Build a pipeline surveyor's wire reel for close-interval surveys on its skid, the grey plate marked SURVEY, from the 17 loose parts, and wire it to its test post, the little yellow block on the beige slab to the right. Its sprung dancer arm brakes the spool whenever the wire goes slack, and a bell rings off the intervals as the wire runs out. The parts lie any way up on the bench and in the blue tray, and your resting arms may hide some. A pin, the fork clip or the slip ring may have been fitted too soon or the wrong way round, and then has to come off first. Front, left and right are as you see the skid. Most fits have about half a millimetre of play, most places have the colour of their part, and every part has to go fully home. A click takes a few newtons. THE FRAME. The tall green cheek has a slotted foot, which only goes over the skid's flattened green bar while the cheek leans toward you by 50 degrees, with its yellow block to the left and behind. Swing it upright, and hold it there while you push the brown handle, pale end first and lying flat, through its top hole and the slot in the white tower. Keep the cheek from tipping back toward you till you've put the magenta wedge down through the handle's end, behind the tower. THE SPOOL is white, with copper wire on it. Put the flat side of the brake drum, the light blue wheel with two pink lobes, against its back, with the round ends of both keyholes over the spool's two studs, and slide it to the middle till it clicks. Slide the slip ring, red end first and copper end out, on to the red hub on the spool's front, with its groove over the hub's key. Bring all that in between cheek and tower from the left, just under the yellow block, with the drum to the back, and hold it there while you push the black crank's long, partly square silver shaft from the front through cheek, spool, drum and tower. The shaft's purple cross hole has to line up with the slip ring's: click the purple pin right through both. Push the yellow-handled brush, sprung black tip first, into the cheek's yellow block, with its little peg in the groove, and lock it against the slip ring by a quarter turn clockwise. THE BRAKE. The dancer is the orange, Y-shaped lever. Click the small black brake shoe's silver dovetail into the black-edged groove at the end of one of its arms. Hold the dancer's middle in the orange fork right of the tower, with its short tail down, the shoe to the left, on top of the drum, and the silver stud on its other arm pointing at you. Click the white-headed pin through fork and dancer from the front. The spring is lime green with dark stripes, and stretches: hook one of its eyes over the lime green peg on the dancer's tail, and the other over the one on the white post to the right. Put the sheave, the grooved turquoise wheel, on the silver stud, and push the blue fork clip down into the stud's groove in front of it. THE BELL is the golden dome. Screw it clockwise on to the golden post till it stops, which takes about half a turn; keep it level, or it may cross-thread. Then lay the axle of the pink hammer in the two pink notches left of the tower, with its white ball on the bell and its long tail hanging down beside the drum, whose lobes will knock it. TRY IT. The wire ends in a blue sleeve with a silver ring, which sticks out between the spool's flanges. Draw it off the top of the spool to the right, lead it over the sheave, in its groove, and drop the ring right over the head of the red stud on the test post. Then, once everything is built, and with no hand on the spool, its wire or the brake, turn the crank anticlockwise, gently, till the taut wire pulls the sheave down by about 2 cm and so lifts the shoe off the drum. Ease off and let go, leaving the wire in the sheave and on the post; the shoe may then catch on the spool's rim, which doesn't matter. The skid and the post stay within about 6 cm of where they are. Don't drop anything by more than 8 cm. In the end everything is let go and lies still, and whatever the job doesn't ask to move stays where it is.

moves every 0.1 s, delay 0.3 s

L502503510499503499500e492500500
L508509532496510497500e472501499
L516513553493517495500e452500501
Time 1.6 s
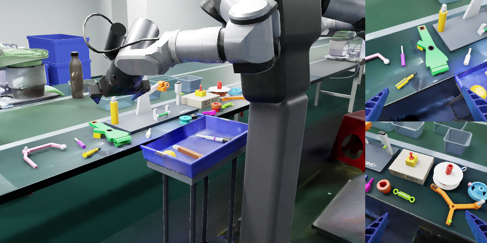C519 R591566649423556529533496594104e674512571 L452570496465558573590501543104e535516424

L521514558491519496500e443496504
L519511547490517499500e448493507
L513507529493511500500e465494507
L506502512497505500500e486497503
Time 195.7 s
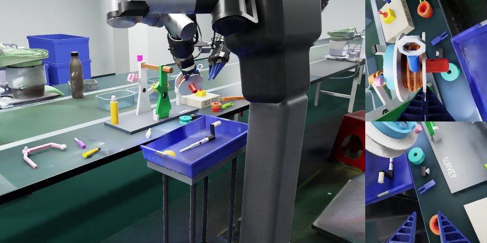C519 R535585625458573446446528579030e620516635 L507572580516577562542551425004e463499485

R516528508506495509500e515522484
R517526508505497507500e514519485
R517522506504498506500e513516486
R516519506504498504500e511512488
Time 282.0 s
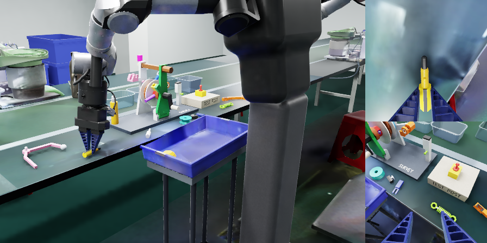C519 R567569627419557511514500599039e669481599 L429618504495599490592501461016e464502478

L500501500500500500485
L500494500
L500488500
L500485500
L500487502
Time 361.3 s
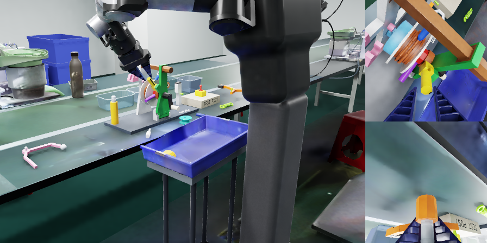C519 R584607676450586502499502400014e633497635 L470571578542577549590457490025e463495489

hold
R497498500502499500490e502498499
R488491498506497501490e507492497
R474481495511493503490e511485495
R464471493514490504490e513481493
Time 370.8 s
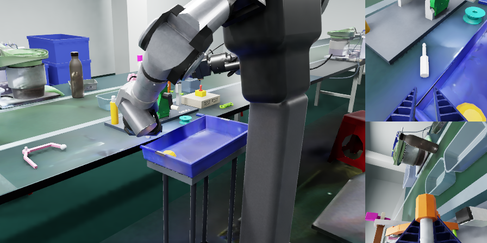C519 R495576637405521523527591531014e625533626 L471611533501550587600500499025e497525437

L500505509
L499507510500499500505
L499507510499499500506
L500507510
L500506510
L500507510
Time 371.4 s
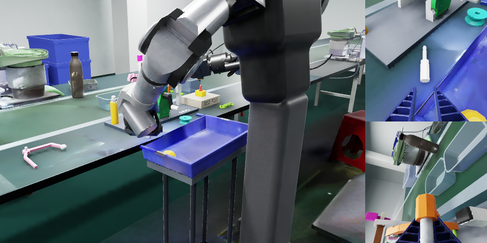C519 R495576637405521523527591531014e625533626 L471613537501550587600500499030e496527439

L499508510
L500507510
L500507509
L500505505500500500469
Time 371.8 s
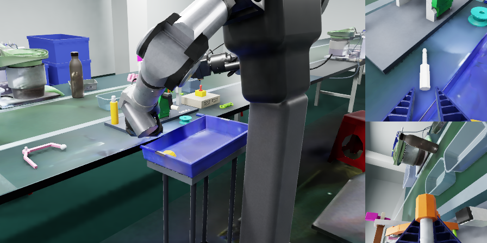C519 R495576637405521523527591531014e625533626 L472615541501550586600500499030e495529441

L499503501500500500469
L499501499500501501483
L499501499500500501486
L499501500499500500486
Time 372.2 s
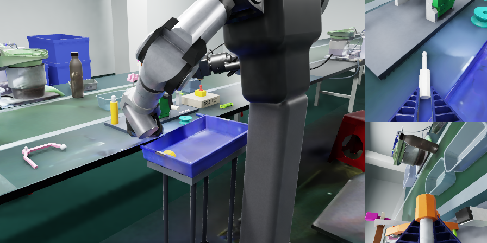C519 R495576637405521523527591531014e625533626 L472617544501550587600499499016e494532444

L499501500499500500486
L500495499
L501489499
L500484500
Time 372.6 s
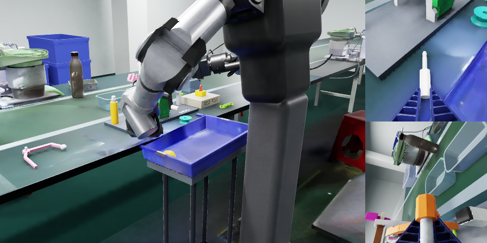C519 R495576637405521523527591531014e625533626 L471617544501550587600500499014e494531444

L499485501
L500486501
L500485501
L500484501
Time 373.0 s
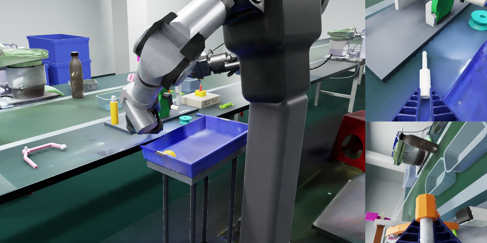C519 R495576637405521523527591531014e625533626 L472613544501551586600500499014e493528442

L500486501
L500492501
L500497501
hold
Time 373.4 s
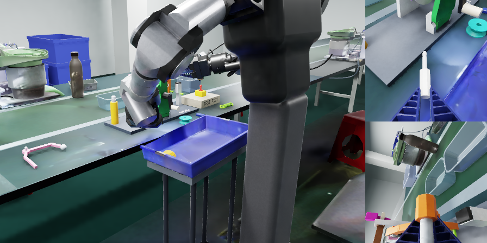C519 R495576637405521523527591531014e625533626 L472607544501551586600500499014e492524441

hold
hold
hold
L504499500e502500498
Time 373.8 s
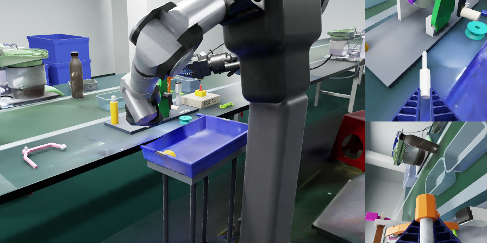C519 R495576637405521523527591531014e625533626 L472606544501551586600500499014e492522440

L514498498499498499490e507498493
L527495496498495498490e514494487
L537487496499494498490e519491483
L539478497500493498490e521488481
L535471498501491498490e521485482
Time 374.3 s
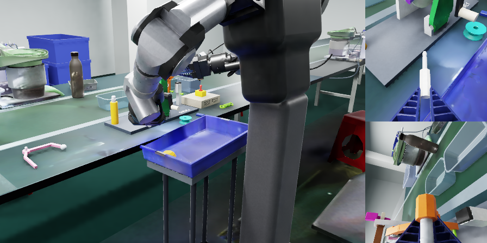C519 R495576637405521523527591531014e625533626 L475606543499552586600499502014e493522438

L529467499502491498490e519485484
L521470500502492499490e515487488
L512480501502495500490e509492493
L505491501e504497497
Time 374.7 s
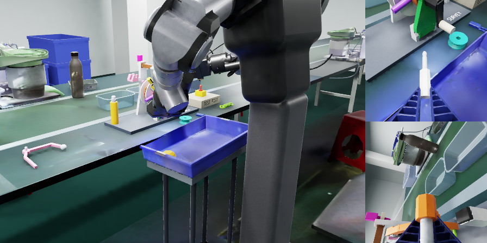C519 R495576637405521523527591531014e625533626 L490595542488552585599496516014e501517431

hold
hold
hold
hold
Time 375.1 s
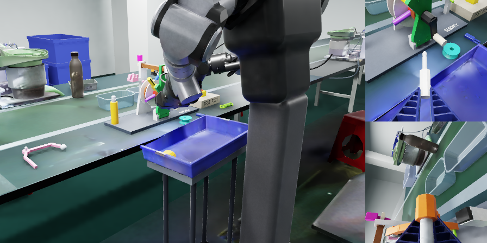C519 R495576637405521523527591531014e625533626 L493590542485550585598496520014e505514429

L498499503500498500490e500503501
L492495513502494501490e502514504
L487490525505490502490e505528508
L487488533506487501490e507540514
L494489538505487498490e506547521
L505490541503490496490e504548528
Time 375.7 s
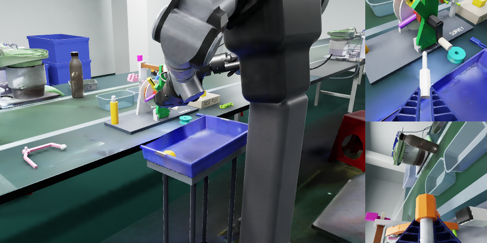C519 R495576637405521523527591531014e625533626 L490589546478549585596497526014e505519430

L516490541502494495490e503546533
L524491537500498494490e502538534
L525493529499501495490e500529529
L518494519500502497490e500517519
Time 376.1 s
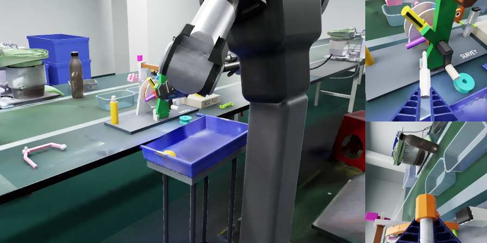C519 R495576637405521523527591531014e625533626 L489584562465546582590492543014e508538440

L508498508e500506508
L502500502
hold
hold
